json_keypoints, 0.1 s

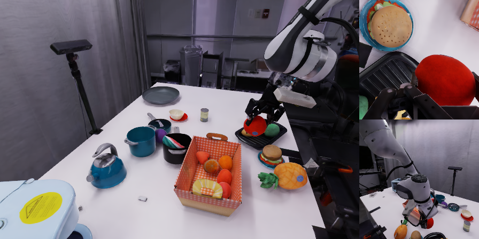R 435 -165 131, 27 10 -96, 86 42 28, 69. Camera 518 512 525, 27 -81 -51, -95 -32 0
{"arm": {"points": [402.9, -177.5, 246.0, 396.4, -183.8, 118.3, 473.1, -146.7, 143.5]}}

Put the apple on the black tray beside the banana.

{"arm": {"points": [395.0, -208.3, 227.9, 405.4, -214.1, 106.0, 448.7, -195.5, 118.6]}}
